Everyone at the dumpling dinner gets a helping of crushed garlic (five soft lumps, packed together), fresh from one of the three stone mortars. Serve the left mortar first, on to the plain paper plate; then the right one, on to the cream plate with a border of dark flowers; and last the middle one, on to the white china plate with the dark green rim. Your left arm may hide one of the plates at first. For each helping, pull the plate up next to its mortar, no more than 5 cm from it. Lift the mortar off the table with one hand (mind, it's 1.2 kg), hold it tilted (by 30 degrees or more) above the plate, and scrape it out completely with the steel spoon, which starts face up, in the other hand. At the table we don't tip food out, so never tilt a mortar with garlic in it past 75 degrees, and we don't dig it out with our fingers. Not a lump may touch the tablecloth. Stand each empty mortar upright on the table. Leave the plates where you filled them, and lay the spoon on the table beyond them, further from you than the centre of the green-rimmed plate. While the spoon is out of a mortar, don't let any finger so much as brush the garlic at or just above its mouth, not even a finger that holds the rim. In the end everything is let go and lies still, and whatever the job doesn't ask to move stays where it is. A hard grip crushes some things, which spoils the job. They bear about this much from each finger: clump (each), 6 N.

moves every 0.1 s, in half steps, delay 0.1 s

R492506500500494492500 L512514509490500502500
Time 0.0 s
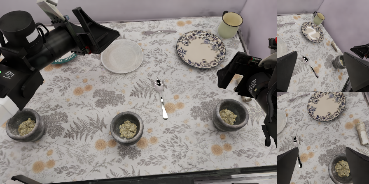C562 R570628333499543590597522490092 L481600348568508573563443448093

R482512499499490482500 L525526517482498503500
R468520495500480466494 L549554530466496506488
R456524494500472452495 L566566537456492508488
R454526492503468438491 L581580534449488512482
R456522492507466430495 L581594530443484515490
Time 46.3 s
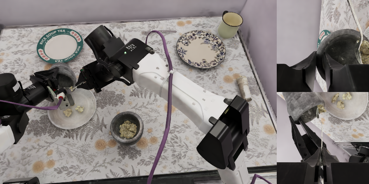C562 R458639328443579522547554430002 L436649349555529578512590458016

R561478469528502511499 L497450516526498503490
R549474482531502513499 L495450518526498503490
R524470495527500513499 L497450516526500503490
R510474500520498511499 L499450516526500503490
R506484500512498507499 L499448516526500503490
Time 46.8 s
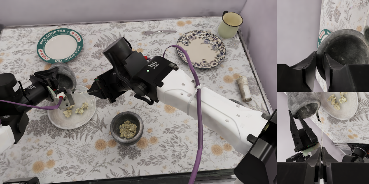C562 R465636325439572533542564436002 L435649349554529579512590459016

R508494494506498502499 L499450516526500503490
R512498491 L499450516526500503490
R515498489 L499448516526502501490
R512496491 L499448516526502501490
R508492492 L499448514526502501490
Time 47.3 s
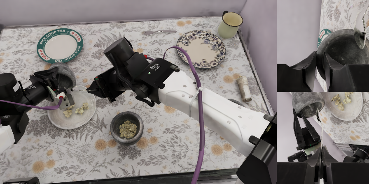C562 R466636324438571534542566438002 L435649349554529579512590458016

R504494496 L501446514526502501490
L501446514526502501490
R502506498 L501446514526502501490
R500506500 L501446514526502501490
R500504500 L501446514526502501490
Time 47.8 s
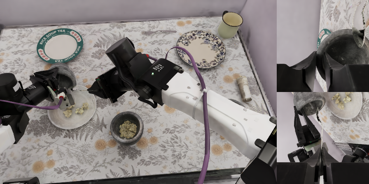C562 R466635324438571534542567438002 L435649349554529579512590458016

L503446514526502501490
L501446514526502501490
R498504500 L501446514526502501490
L501446514526502501490
L501446514526502501490
L501446516526500501490
L499446516526500503490
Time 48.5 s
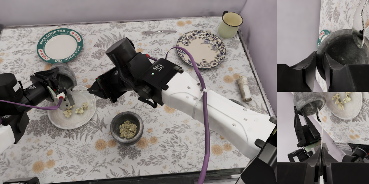C562 R466635324438571534542567438002 L436649349555529578512590458016

L499446516526498503490
L495446516526498503490
L495446516526498503490
L495446516526498503490
R512498499 L497446516526498503490
R526492495 L497446516526498503490
R542490496504500498499 L491448514518498501490
R554488496508502498499 L487450513508496498490
R553488518522508501499 L478454501492492494490
R542490540534514502499 L472456491476490491490
R521500567550522504499 L459460466465484484490
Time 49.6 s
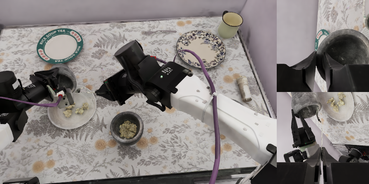C562 R473637323441571538542568440002 L434648348554534577513587452016

R506506588560530505499 L454470448455480480490
R504500596568538507499 L452490420449476476490
R504484598572542511499 L454510400443474473490
R510472591571546513499 L457530382441474469490
R514466581571548515499 L462538370441474467490
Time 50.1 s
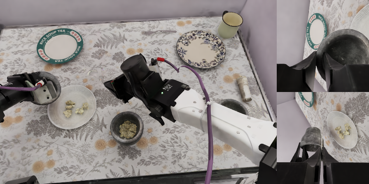C562 R477644337452555569533584457002 L422642337543548576528573438016

R531462567567552517499 L464540368447474466490
R543464558565554519499 L470536371454476464490
R562464543559558521499 L483534381460482462490
R575462531557560525499 L495534390464486458490
R585460516551560526499 L514536413470494457490
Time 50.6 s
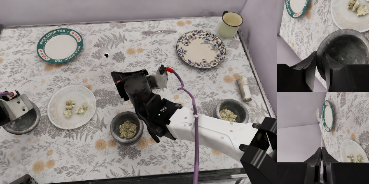C562 R484643345473525593519596480002 L407645316527562574548558434016

R592458504547560528499 L531538429474498455490
R584462498537552526499 L548540456478506453490
R574466493529544523499 L557538475482508451490
R550474494519530517499 L559540487484508451490
R532484495514518511499 L555542488484506451490
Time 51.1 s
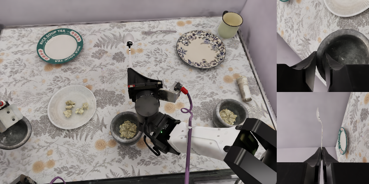C562 R498638345498502600503600498002 L403649309526566570551553432016

R516496497506510504499 L553542486484504451490
R506506496 L553544486484502451490
R502514496 L555540486484502451490
R500516494 L555538484486502451490
R498514496 L557538485486502451490
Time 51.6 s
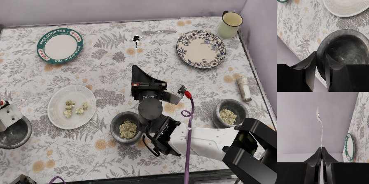C562 R500636345503499600500600501002 L403650310527567570550552431016

R500512496 L559538483484502451490
R500504498 L559538483484500451490
L559538481484500451490
L557536481486500453490
L551524482488500459490
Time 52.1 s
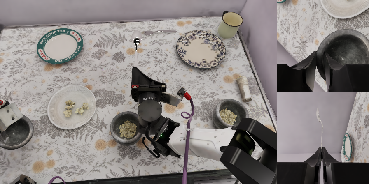C562 R500638345503500600501600500002 L404653309531566568554546430016

L545510484491502468490
L537500488495502476490
L529498489497502482490
L520498491497502488490
L514500491496500492490
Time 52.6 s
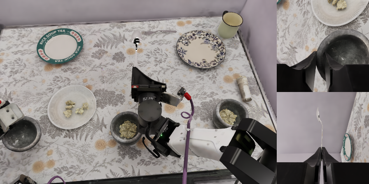C562 R500638345503500600501600500002 L409654308539564566558538428016

L508500494
L504500496
hold
hold
hold
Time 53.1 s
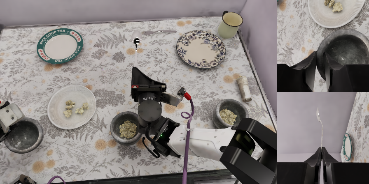C562 R500638345503500600501600500002 L410655308541564565560535428016

L498504502
L498510504500500500490
L496520506496500498490
L492530508494500496490
L487540513488500489490
L483546517485500487490
L481544523481502483490
L479540525477502483490
L479532527475502481490
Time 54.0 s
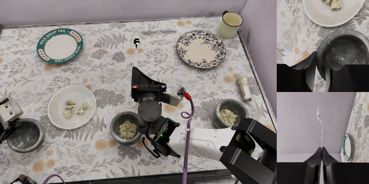C562 R500638345503500600501600500002 L407661311549565558563520425016

L477534523471500481490
L481538515467502482490
L486540507465504482490
L492540498467504486490
L496540490468504489490
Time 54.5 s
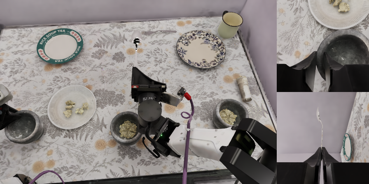C562 R500638345503500600502600500002 L402664318557564552566502425016

L503534480474506495490
L507530476478506499490
L509528472480508501490
L509528474482508501490
L509528474482508503525
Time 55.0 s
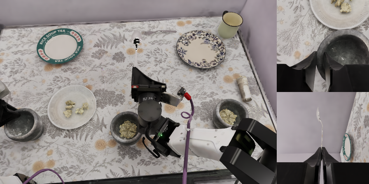C562 R500638345503500600502600500002 L402665319558564551566499425016

L509528474482508503525
L507528474482506503523
L503532468480504503500
L499532468480502503500
L497528470482502505500
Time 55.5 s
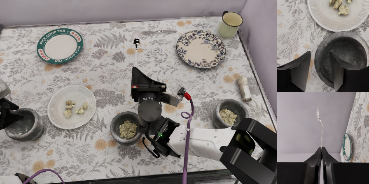C562 R500638345503500600502600500002 L403665319561563548564497423039

L495524474484500507500
L493510478488500507500
L495496484490500506500
L494466490494500504500
L494440492496498504500
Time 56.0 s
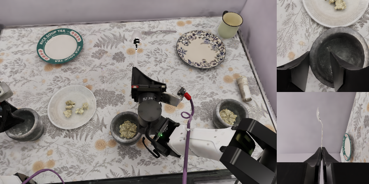C562 R500638345503500600502600500002 L403666317560566545563495423039

L498414498496496504500
L500400502496494504500
L507418524488484503500
L514442543480472501500
L533484578474454495500
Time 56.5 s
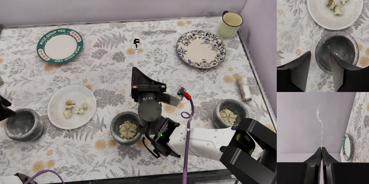C562 R500638345503500600502600500002 L404653320558569543565492425039

L537510610474436493500
L548516638483424487500
L559518649491414482500
L573508649499412470500
L583494652508412460500
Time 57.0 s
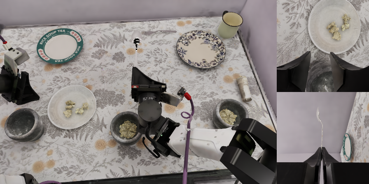C562 R500638345503500600502600500002 L420659336550573546583474452039

L598474647514416449500
L608458641521422441500
L621442626521428429500
L627430612524434421500
L634414592522442409500
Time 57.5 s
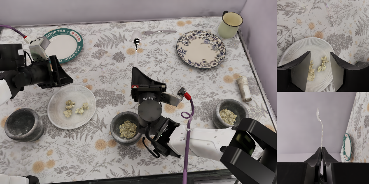C562 R500638345503500600502600500002 L444661352549560563584447486039

L637400578522448401500
L636384554521458393500
L633370536519464387500
L621358515517474387500
L612350503515480387500
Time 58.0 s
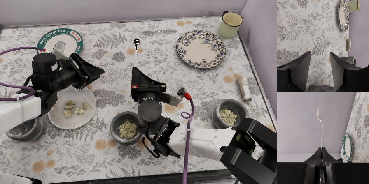C562 R500638345503500600502600500002 L473655354560534573546411504039

L596358504516484403500
L582370510516488417500
L559390521519488441500
L541406528520488459500
L519414531521486471500
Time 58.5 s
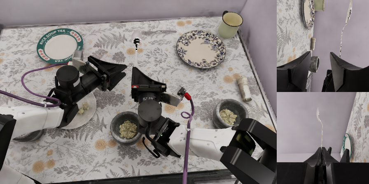C562 R500638345503500600502600500002 L490647352566514574510401510039

L507412528525488477500
L497418524525488481500
L495426522523490483500
L497428520523492485500
L497430518523492485500
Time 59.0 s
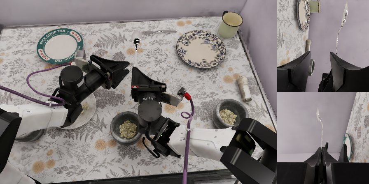C562 R500638345503500600502600500002 L491644354564510576505400508039

L499434516521494487500
L498450508517496489500
L500466504512498493500
L500478500508500494500
L500490498
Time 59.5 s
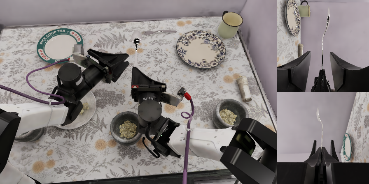C562 R500638345503500600502600500002 L491637356562500579500400500039

L502496498
hold
L502506498
L502506498
L500506498
L500506498
L500506498
L500506498
L500506498
L500506498
L500506498
L500506500
L500506500
L500504500
L508504502
L516504505
L528502509
